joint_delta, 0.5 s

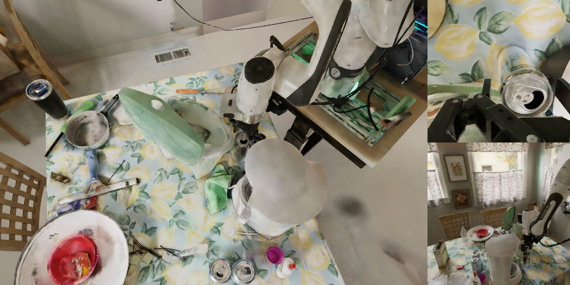R joints -33 13 25 -147 -18 159 10, 441 -43 142, 0 0 -100, 3 100 0, 76. Camera 808 215 962, -30 -34 -89, -76 65 1

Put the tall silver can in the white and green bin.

R509522489511486510509498
